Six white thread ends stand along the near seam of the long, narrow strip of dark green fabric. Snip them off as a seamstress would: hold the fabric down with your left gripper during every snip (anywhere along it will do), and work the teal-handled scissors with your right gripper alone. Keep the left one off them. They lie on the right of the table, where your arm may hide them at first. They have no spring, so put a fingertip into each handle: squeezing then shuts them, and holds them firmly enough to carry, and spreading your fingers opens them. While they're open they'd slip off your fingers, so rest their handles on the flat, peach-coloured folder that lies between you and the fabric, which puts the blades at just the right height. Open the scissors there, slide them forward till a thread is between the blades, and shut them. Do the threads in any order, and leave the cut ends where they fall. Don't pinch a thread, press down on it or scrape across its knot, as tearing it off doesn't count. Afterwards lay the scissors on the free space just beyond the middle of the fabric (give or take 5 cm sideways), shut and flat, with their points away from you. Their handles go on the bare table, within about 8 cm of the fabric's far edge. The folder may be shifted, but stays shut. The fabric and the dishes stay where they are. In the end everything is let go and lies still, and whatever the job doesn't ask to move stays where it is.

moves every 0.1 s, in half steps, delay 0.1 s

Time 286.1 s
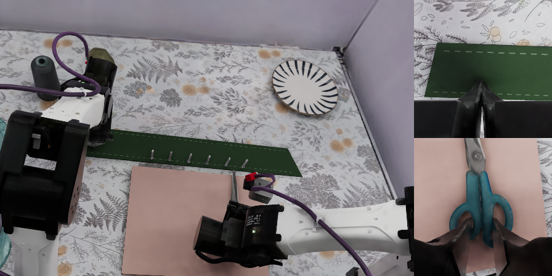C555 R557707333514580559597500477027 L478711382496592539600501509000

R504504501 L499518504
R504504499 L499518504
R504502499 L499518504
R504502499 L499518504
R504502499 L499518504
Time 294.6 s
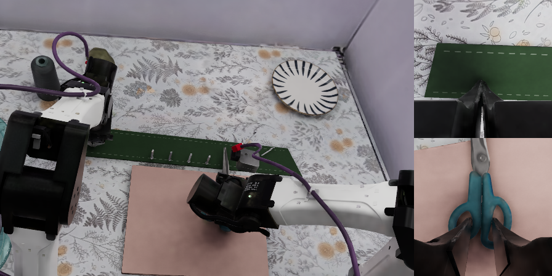C555 R552706348511579560599499484028 L478711382496592539600501509000

R500504500498498502473 L499516504
R500504498498500502473 L499516504
R501504496 L499516504
R501504496 L499516504
R501504496 L499516504
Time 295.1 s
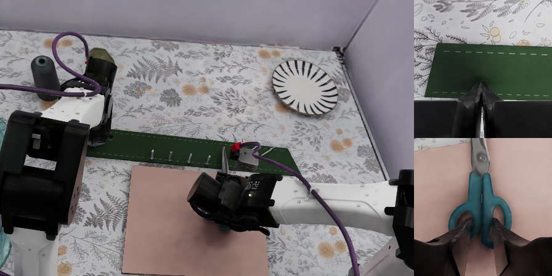C555 R552706349510579560599499485028 L478711382496592539600501509000

R501504496 L499516504
R501504496 L499516504
R501504496 L499516504
R501504496 L499516504
R501504496 L499516504
R499500466498496502490 L499516504
R498498437498494500490 L499516504
R499498435498494500490 L499516504
R486500423498492498490 L499516504
R478500428500496498490 L499516504
R478500438 L499516504
R470502454501496496490 L499516504
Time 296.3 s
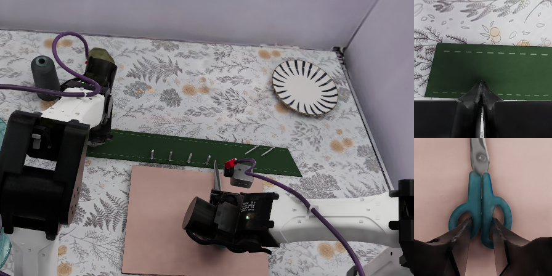C555 R548707335505580560600499493028 L478711382496592539600501509000

R463504475502498498490 L499516504
R472502486502498498540 L499516504
R479502489502498498540 L499516504
R489500492502500498540 L499516504
R490496497502500500516 L499516504
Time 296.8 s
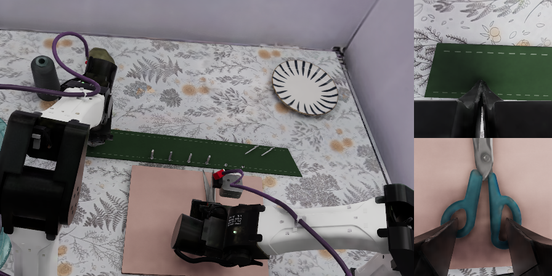C555 R544707333504580559600499495065 L478711382496592539600501509000

R492498497502500498511 L499516504
R492498497502500498507 L499516504
R492496497 L499516504
R494498497 L499516504
L499516504
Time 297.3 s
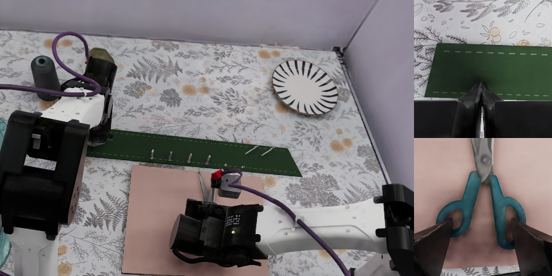C555 R543707332504580559600499494077 L478711382496592539600501509000

R503498521 L499516504
R504498543 L499516504
R504498543 L499516504
R503496553 L499516504
R503494551 L499516504
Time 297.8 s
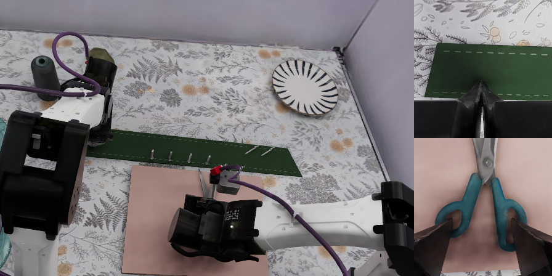C555 R542707336504581559600500493077 L478711382496592539600501509000

R501494551 L499516504
R501494549 L499516504
R502494543 L499516504
R502494533 L499516504
R502492529 L499516504
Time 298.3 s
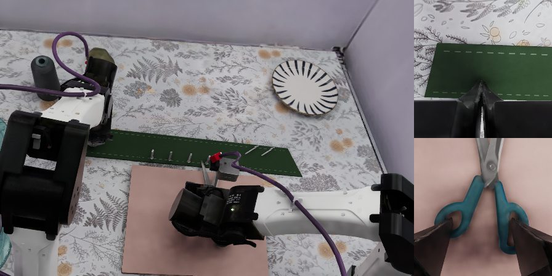C555 R542707342504581559600500493077 L478711382496592539600501509000

R502492529 L499516504
R504492533 L499516504
R503490535 L499516504
R504492531 L499516504
R503492525 L499516504
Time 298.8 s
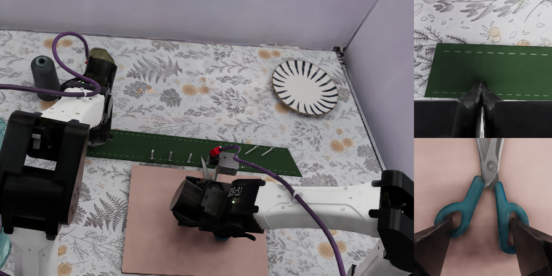C555 R542707345504581559600499494077 L478711382496592539600501509000

R502492518504498499460 L499516504
R502492516504498499460 L499516504
R502492516504500499460 L499516504
R506494515502500498460 L499516504
R506494515502500498465 L499516504
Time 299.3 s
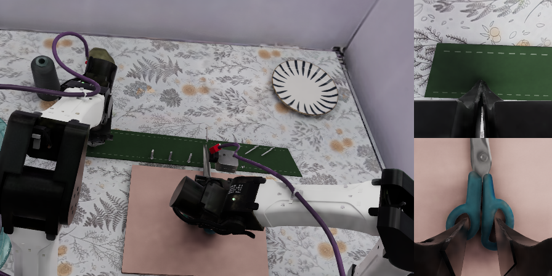C555 R542706346504581559600500494032 L478711382496592539600501509000

R505494511502500498472 L499516504
R501494506502498498472 L499516504
R500494502502500498472 L499516504
R500496502 L499516504
R500496502 L499516504
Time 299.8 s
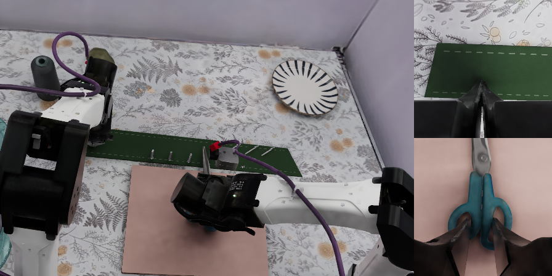C555 R542706347504581559600499495029 L478711382496592539600501509000

R500496502 L499516504
R500496502 L499518504
R500496502 L499516504
L499516504
L499516504
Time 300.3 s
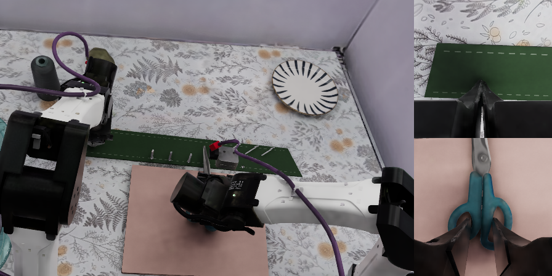C555 R543706347505580559600498495029 L478711382496592539600501509000

L499516504
L499516504
L499516504
R498500469502496502490 L499516504
R496498439500492502490 L499516504
R485504417500490502490 L499516504
R481508405498490500490 L499516504
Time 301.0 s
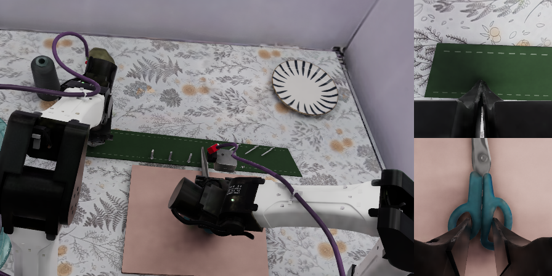C555 R540706342502580560600498499029 L478711382496592539600501509000

R493506434 L499516504
R491510460500500500490 L499516504
R484512482500500500490 L499516504
R485510492502500500540 L499516504
R489506494500500500540 L499516504
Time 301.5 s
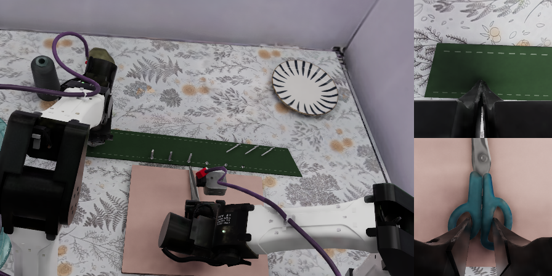C555 R536707333500580560600498503030 L478711382496592539600501509000

R497504494500500500540 L499516504
R499504494498502502515 L499516504
R501504494498502502510 L499516504
R501504494498500502506 L499516504
R501504494 L499516504
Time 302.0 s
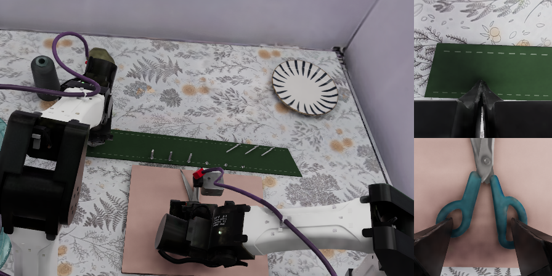C555 R536707333500579561600498503077 L478711382496592539600501509000

R501504494 L499516504
R501504494 L499516504
R500504518 L499516504
R499504540 L499516504
R497504538 L499518504
R496502546 L499516504
R494502542 L499516504
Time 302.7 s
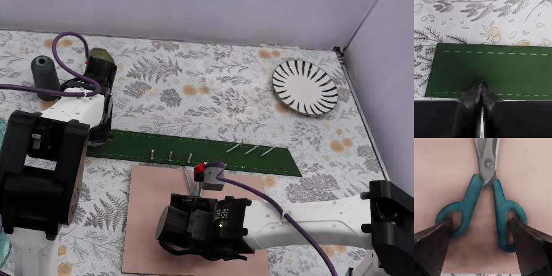C555 R536707336500579561600499502077 L478711382496592539600501509000

R492502541498496498500 L499516504
R490500541 L499516504
R491500535498496498500 L499516504
R493502525496494497500 L499516504
R493502521496494497500 L499516504
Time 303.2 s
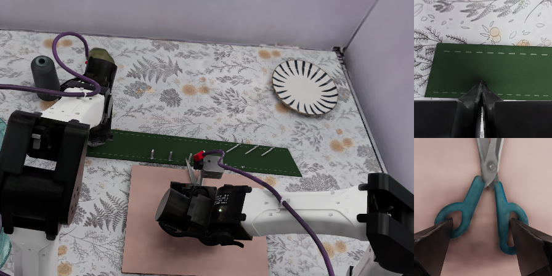C555 R535706343500579561600499501077 L478711382496592539600501509000

R493500521496494499500 L499516504
R493498525 L499516504
R493498525 L499516504
R493498523 L499516504
R492498517 L499516504
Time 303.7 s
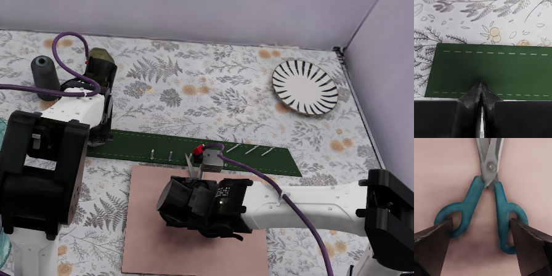C555 R535706345500579561600498502077 L478711382496592539600501509000

R490498513498496500460 L499516504
R490498511498496500460 L499516504
R491500509498496500460 L499516504
R493500507498496502460 L499516504
R497502508498496500465 L499516504
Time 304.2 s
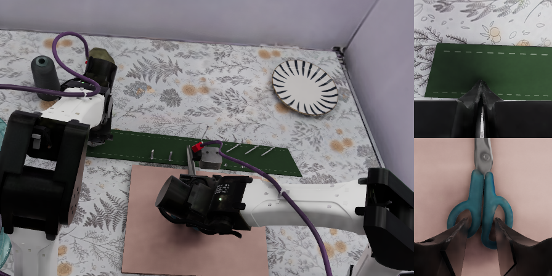C555 R534706346500579561600498502032 L478711382496592539600501509000

R497502506498498500474 L499516504
R497500506498498500474 L499516504
R497502504498500500474 L499516504
L499516504
L499516504
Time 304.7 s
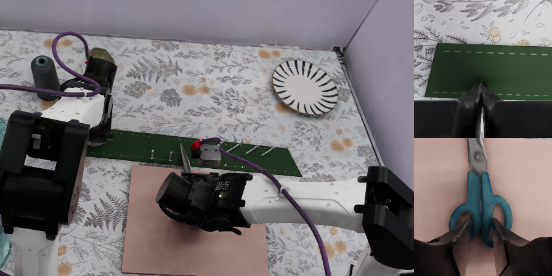C555 R534706348500580560600498503028 L478711382496592539600501509000

L499516504
L499516504
L499516504
L499516504
L499516504
L499516504
L499516504
L499516504
L499516504
L499516504
L499516504
L499516504
L499516504
L499516504
L499516504
R500500470500496500490 L499516504
R498498441500492500490 L499516504
R491500418500490500490 L499516504
R485504403500488498490 L499516504
R486506427500492498490 L499516504
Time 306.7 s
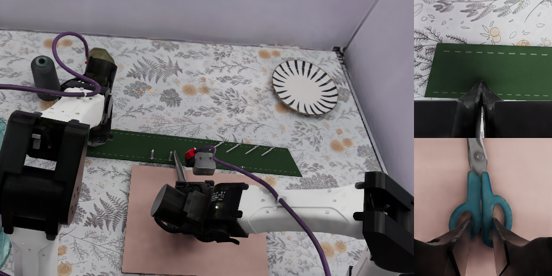C555 R530706338495580559599498510028 L478711382496592539600501509000

R486508458502494498490 L499516504
R492506485502500498540 L499516504
R497504495502502498540 L499516504
R500504498502502500540 L499516504
R500500498502502500516 L499516504
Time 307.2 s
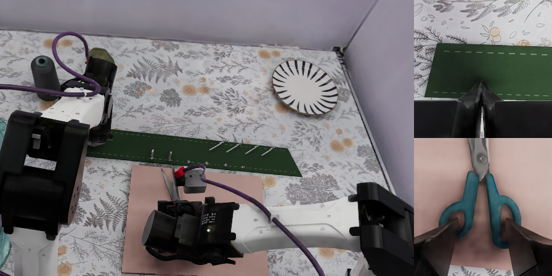C555 R528707333495580559599497513066 L478711382496592539600501509000

R503502496502500500512 L499516504
R503502496502500500507 L499516504
R502500498 L499516504
L499516504
L499518504
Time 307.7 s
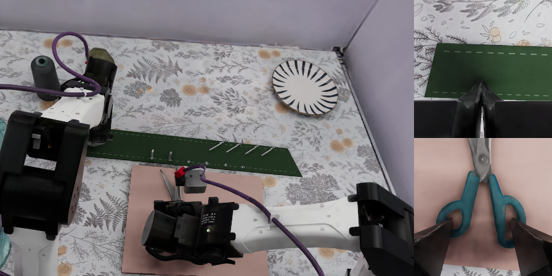C555 R528707333495580559599498512077 L478711382496592539600501509000

R497500520 L499516504
R495500540 L499516504
R494502542 L499516504
R491500551 L499516504
R490496555 L499516504
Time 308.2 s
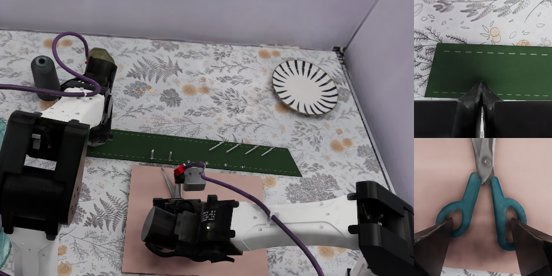C555 R527707335493580559599499512077 L478711382496592539600501509000

R490494555 L499516504
R493496552 L499516504
R496496546 L499516504
R497496536 L499516504
R497494534 L499516504
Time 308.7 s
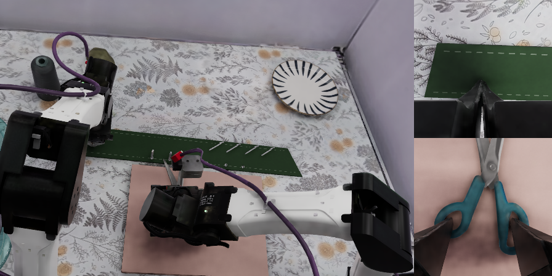C555 R526707341494580559599499512077 L478711382496592539600501509000

R497492534 L499516504
R497492536 L499516504
R497490538 L499516504
R497490534 L499516504
R498490528 L499516504
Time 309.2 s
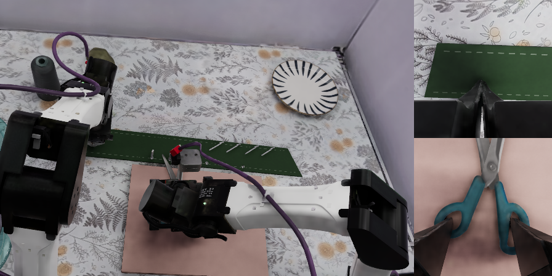C555 R525707344494581559599499512077 L478711382496592539600501509000

R499492524502498498460 L499516504
R499492522502500498460 L499516504
R501492520502500498460 L499516504
R502492518502500498460 L499516504
R502494514502500498465 L499516504
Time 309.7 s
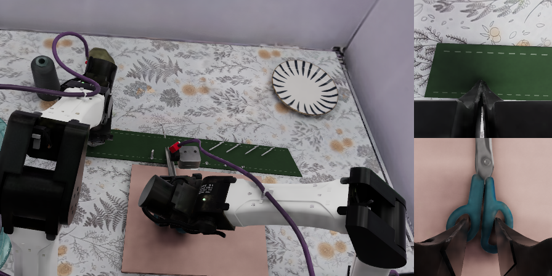C555 R525707346494580559599499513032 L478711382496592539600501509000

R503494510502500498469 L499516504
R501496506500500498470 L499516504
R501496504500500498470 L499516504
L499516504
L499516504
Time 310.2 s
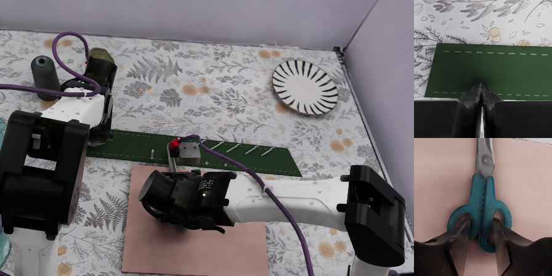C555 R525706347494580559599498513031 L478711382496592539600501509000

L499516504
L499516504
L499516504
L499516504
L499516504
L499516504
R500498474502496500490 L499516504
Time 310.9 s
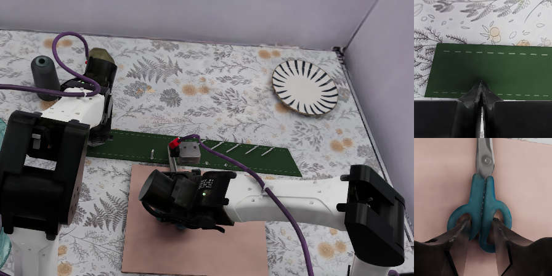C555 R525706347495580559599497513031 L478711382496592539600501509000

R499496447502494500490 L499516504
R494500425502490500490 L499516504
R490502408500490502490 L499516504
R488506426500492502490 L499516504
R489508448500494502490 L499516504
R495506475499500504540 L499516504
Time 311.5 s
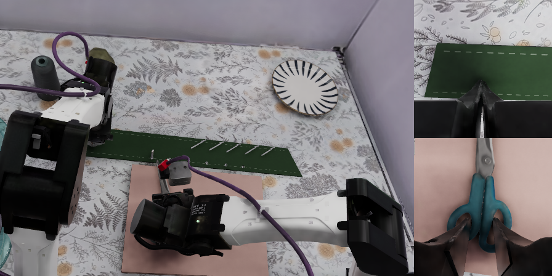C555 R522707334491580559597495522031 L478711382496592539600501509000

R497506490501502504540 L499516504
R499506494501504504540 L499516504
R499506496501504504513 L499516504
R501506496501504504508 L499516504
R501506496499504504505 L499516504
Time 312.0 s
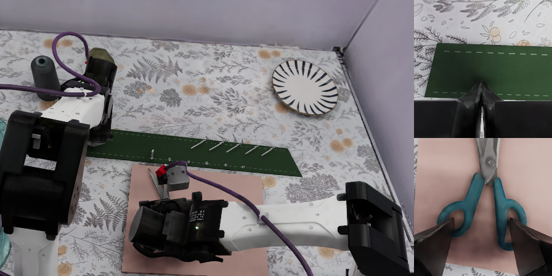C555 R522707333490580559597496522075 L478711382496592539600501509000

R501506496 L499516504
R500506498 L499516504
R500506498 L499516504
R495504520 L499516504
R489502539 L499516504
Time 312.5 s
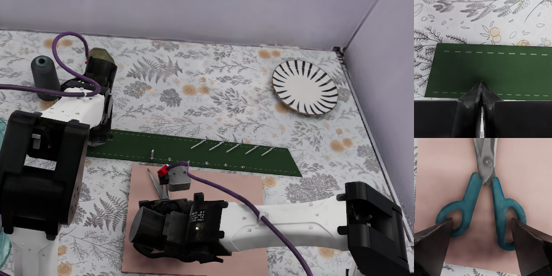C555 R522707333490580559598497520077 L478711382496592539600501509000

R489502537 L499516504
R486502546 L499516504
R484500546 L499516504
R482498546499494496500 L499516504
R482498542499494496500 L499516504
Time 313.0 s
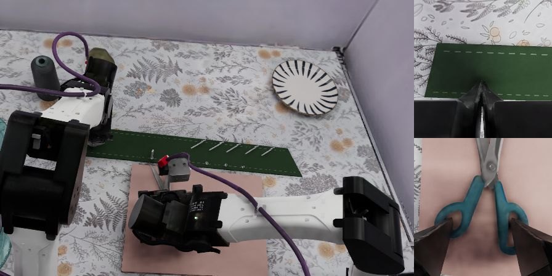C555 R520707339490579560598499518077 L478711382496592539600501509000

R485498534497492495500 L499516504
R487498524497492495500 L499516504
R489498523496494497500 L499516504
R489498523496494497500 L499516504
R487496524496494497500 L499516504
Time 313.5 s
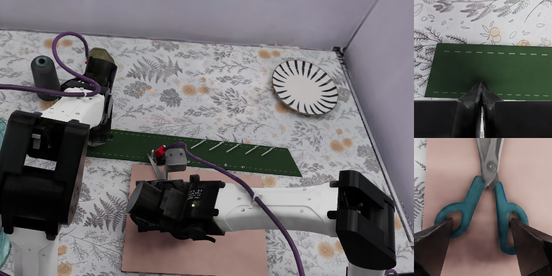C555 R519707344490579560598498519077 L478711382496592539600501509000

R486496526496494497500 L499516504
R487496522496494497500 L499516504
R490496517496494497500 L499516504
R490496513496494497460 L499516504
R490498511496494497460 L499516504
